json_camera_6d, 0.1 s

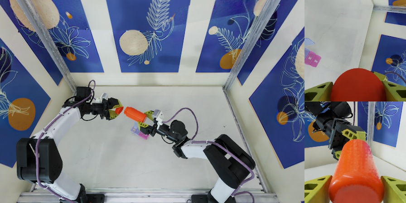R -49 84 739, -88 -43 20, 47 -69 56, 52. L -172 41 792, 86 5 51, 36 -76 -54, 50. Camera 860, -1 -63 -78
{"right": {"position": [-0.049, 0.084, 0.739], "rotation": [0.102, -0.584, -0.805, 0.466, -0.687, 0.557], "gripper": 0.052}, "left": {"position": [-0.172, 0.041, 0.792], "rotation": [-0.363, -0.647, 0.671, 0.361, -0.761, -0.538], "gripper": 0.050}}

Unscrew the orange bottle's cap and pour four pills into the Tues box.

{"right": {"position": [-0.050, 0.082, 0.746], "rotation": [0.083, -0.589, -0.804, 0.497, -0.675, 0.546], "gripper": 0.042}, "left": {"position": [-0.166, 0.029, 0.776], "rotation": [-0.362, -0.627, 0.690, 0.278, -0.779, -0.562], "gripper": 0.039}}
